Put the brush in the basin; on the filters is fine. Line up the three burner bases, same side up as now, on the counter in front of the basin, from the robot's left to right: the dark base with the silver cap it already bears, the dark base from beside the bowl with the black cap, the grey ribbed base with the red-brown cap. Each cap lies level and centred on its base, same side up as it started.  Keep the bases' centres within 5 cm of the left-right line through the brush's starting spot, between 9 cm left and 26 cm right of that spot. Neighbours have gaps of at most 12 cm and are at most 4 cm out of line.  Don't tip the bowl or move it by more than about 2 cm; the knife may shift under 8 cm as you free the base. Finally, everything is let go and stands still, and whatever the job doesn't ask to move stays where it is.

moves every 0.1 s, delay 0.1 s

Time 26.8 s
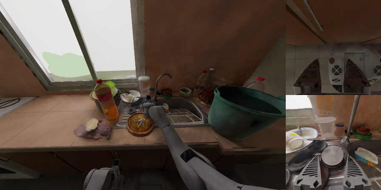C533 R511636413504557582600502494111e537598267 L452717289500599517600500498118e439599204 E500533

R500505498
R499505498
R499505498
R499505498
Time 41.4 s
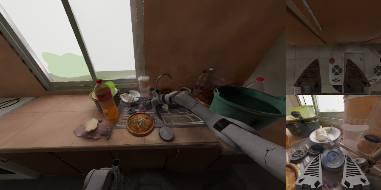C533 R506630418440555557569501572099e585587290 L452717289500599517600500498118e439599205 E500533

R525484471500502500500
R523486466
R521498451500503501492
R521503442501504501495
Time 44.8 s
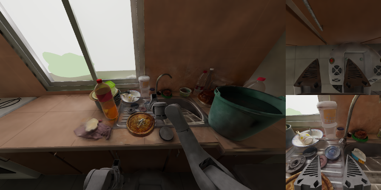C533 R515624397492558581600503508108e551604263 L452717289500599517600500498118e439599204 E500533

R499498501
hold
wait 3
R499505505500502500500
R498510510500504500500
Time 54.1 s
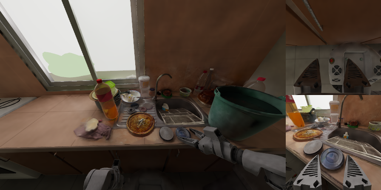C533 R569633330461557572588500548110e604573185 L452717289500599517600500498118e439599204 E500533

R497463495
R476475506501501501500
R457489517503502501500
R445492528505503502500
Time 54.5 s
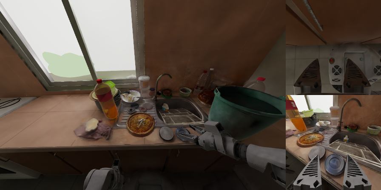C533 R563623332462557573589500546110e604575187 L452717289500599517600500498118e439599204 E500533

R441493534506503502500
R441492537506503502500
R443490539507503501500
R445490541503501499500
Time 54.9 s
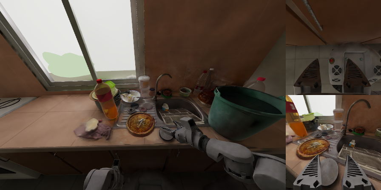C533 R540623341463552577590502543110e601588200 L452717289500599517600500498118e439599204 E500533

R446490542500499498500
R444486545499498498495
R443488544498499499495
R441488543498499499494
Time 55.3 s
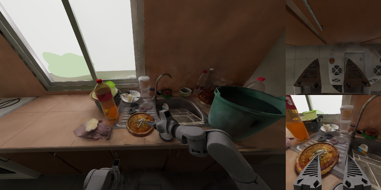C533 R514624357463556575590500544107e582606232 L452717289500599517600500498118e439599204 E500533

R438489540497498499500
R440490537497498499500e450490561
R442491535497498499500e457484555
R454492531497499499500
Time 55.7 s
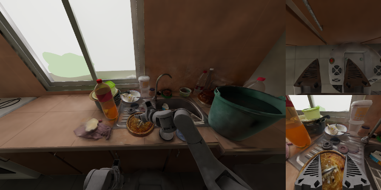C533 R490624372463561570589501546103e559606257 L452717289500599517600500498118e439599204 E500533

R460492524498499500500
R472495514
R484495511499499500500
R492497506
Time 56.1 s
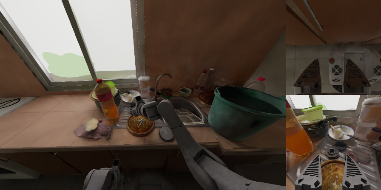C533 R477622380462564567588502548103e549601269 L452717289500599517600500498118e439599204 E500533

R496497502e502499504
Re504500501
hold
hold
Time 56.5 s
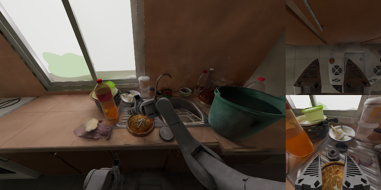C533 R475622381462564567588502548103e548600271 L452717289500599517600500498118e439599204 E500533

hold
R497506504
R495511508
R494518514
R492523518
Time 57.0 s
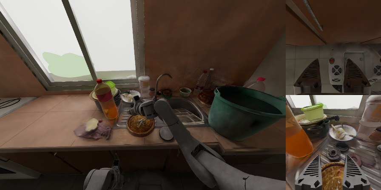C533 R473625383461564566587502548103e550600272 L452717289500599517600500498118e439599204 E500533

R493521519501501500500
R494516518e510496512
R495513514e508495512
R499509515
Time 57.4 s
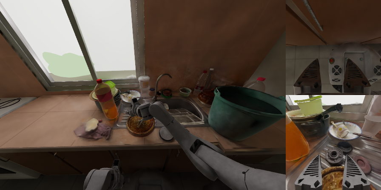C533 R469634389462564567588502548103e553599276 L452717289500599517600500498118e439599204 E500533

R498506508
R499503504
R499502502
R499502502
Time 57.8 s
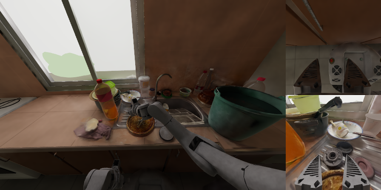C533 R469636392462564567588502548103e554598278 L452717289500599517600500498118e439599204 E500533

R500501501500500500495
R500500501500500500495
R500500500500500500492
R500499500500500500492
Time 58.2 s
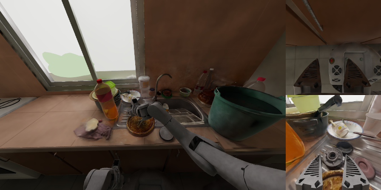C533 R469637393462564567588502548098e554598278 L452717289500599517600500498118e439599204 E500533

R500500500500500500492
R500500500500500500492
R501500500501500500492
R501500501501500500492
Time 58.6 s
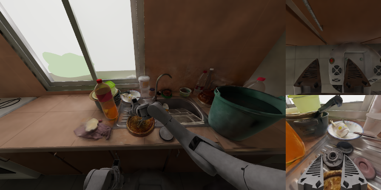C533 R468637392462564567588502548085e554598278 L452717289500599517600500498118e439599204 E500533

R500500500500500500492
R499500499500500500495
R499500499500500500495
R500500499500500500506
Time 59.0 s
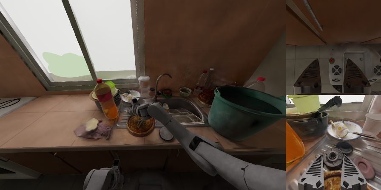C533 R469637393462563567588502548082e554598278 L452717289500599517600500498118e439599204 E500533

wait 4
R500495500
R500490499
R499484499
R499481500502500501500
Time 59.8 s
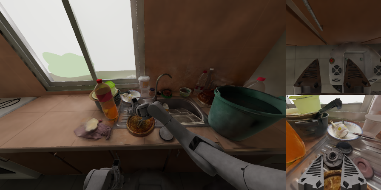C533 R469635392462564567588501548082e554598278 L452717289500599517600500498118e439599204 E500533

R500474500505500502500
R503469499507500503500
R518476492506501502500
R530482486504502501500
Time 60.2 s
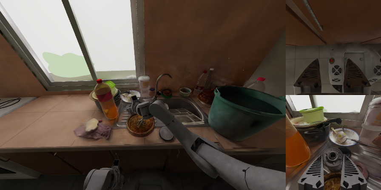C533 R469624391460557572588500548082e556599275 L452717289500599517600500498118e439599204 E500533

R544494475502502501500
R553501469502502501500e546516465
R559506465501502500500
R560505465501503500500
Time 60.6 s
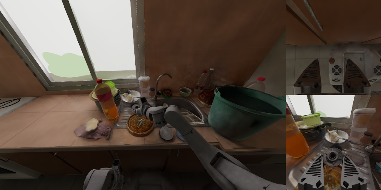C533 R484620383461554575589500546082e567604266 L452717289500599517600500498118e439599204 E500533

R559506464502502501500
R557506462501501501500
R559507463501502500500
R557507463501502500500
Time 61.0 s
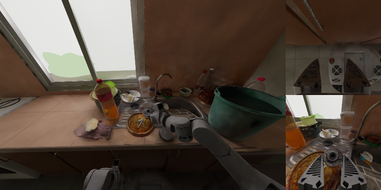C533 R512619368464550579591500542082e591603244 L452717289500599517600500498118e439599204 E500533

R558509464
R557510464498501500500
R557511463495502499500e529462441
R555513462492501498500e517465446
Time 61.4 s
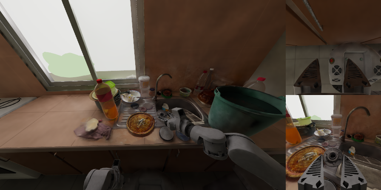C533 R538618357467548581592499538082e610590220 L452717289500599517600500498118e439599204 E500533

R555513465492501498500
R557512468492502499500
R558510470493502499500
R560510472493503499500
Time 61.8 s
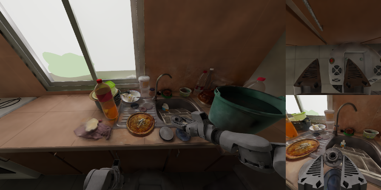C533 R559619347470554578593498537082e614578204 L452717289500599517600500498118e439599204 E500533

R562508474493503499500
R562506476494503499500
R553511479494503498500e494489481
R543513482495503499500e494493487
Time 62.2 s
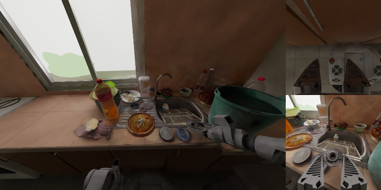C533 R586621336474562574594499534082e613568191 L452717289500599517600500498118e439599204 E500533

R527519488
R514527492
R504526494
R503521496
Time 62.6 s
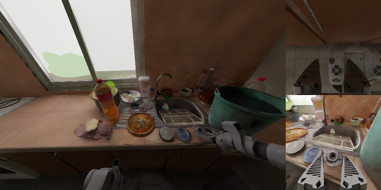C533 R596630331476565572595500532082e611567187 L452717289500599517600500498118e439599204 E500533

R501513499
R501507500
R501502501
hold
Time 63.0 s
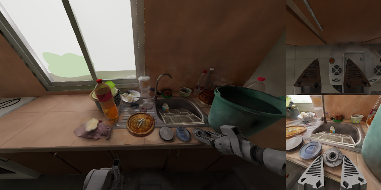C533 R596635330476565572595500531082e609567186 L452717289500599517600500498118e439599204 E500533

hold
hold
R499499501501499500516
R499500501501500500516
R500500500500500500510
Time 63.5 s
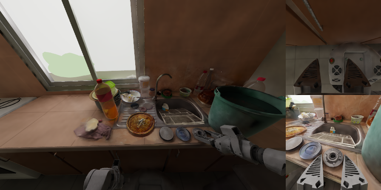C533 R596635330476564573595500532091e609567186 L452717289500599517600500498118e439599204 E500533

hold
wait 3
R501491499
R501483497
R496473495
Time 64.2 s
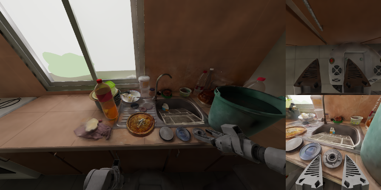C533 R597632331476564573595499532096e610567186 L452717289500599517600500498118e439599204 E500533

R494465494
R475477507501500501500
R457491520503499501500
R444494531505498502500
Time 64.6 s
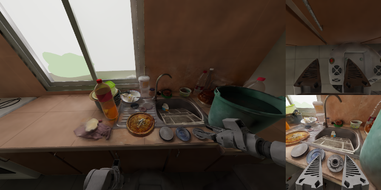C533 R590622332476563574595500531096e611568188 L452717289500599517600500498118e439599204 E500533

R441496536506498502500e501536539
R440495539506498501500e499538545
R443491541507499501500
R442490541507499501500
